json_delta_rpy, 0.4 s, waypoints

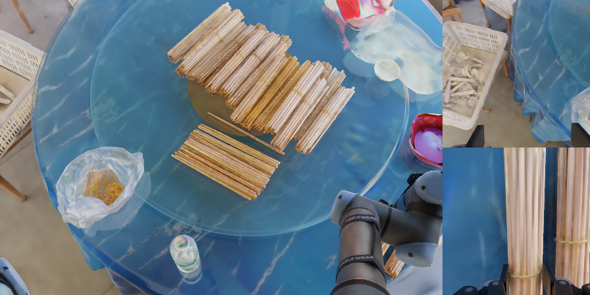R 464 -630 15, 0 -4 -100, -45 -89 4, 38. L 374 455 405, 49 3 -87, 0 -100 -3, 88. Camera 61 -241 1223, 41 8 -91, 19 -98 0

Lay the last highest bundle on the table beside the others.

{"right": {"position": {"x": 22.8, "y": 23.6, "z": 55.7}, "rotation": {"roll": -0.5, "pitch": -0.2, "yaw": 0.0}, "grip": 0.55}}
